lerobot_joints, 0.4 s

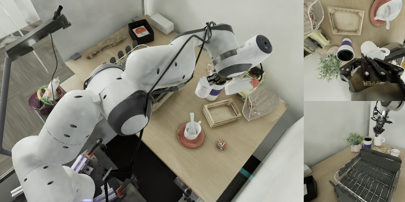R joints -8 45 -12 -66 29 106 -91, 741 -121 414, 6 32 -94, -90 43 9, 5. Camera 134 -315 1168, 38 37 -85, 70 -72 0
{"j1.pos": -8.0, "j2.pos": 44.8, "j3.pos": -11.6, "j4.pos": -66.4, "j5.pos": 29.0, "j6.pos": 106.1, "j7.pos": -90.8, "grip.pos": 6}

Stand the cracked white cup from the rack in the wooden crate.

{"j1.pos": -11.3, "j2.pos": 46.1, "j3.pos": -12.3, "j4.pos": -69.5, "j5.pos": 33.1, "j6.pos": 116.1, "j7.pos": -81.4, "grip.pos": 0}
